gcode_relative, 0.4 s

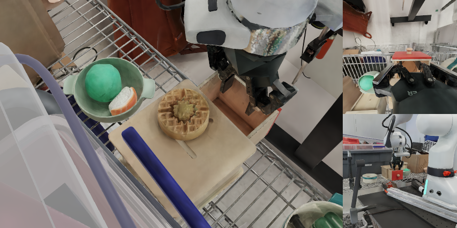R 620 -110 84, -2 -1 -100, -1 100 -1, 50. Camera 877 25 569, -29 -34 -89, -74 67 -1

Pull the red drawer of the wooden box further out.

G91 G1 X-7.3 Y-0.3 Z0.4 A0.0 B0.0 C0.0 S50.0
